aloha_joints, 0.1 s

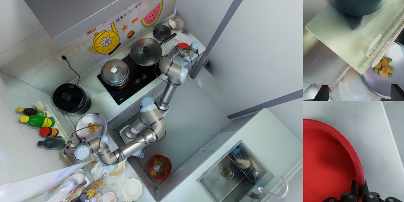R joints -195 -126 -88 -46 102 44, -261 -884 56, 13 -22 -97, -52 82 -25, 9. L joints -45 -54 -109 -84 72 40, 376 283 432, 48 3 -87, 3 -100 -2, 87. Camera -124 130 1582, 6 -26 -96, -97 -24 0
[-0.779, -0.944, -1.911, -1.474, 1.265, 0.700, 0.99, -3.406, -2.203, -1.540, -0.798, 1.786, 0.761, 0.10]

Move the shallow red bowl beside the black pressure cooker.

[-0.779, -0.944, -1.911, -1.474, 1.265, 0.700, 0.99, -3.410, -2.173, -1.526, -0.844, 1.787, 0.758, 0.00]
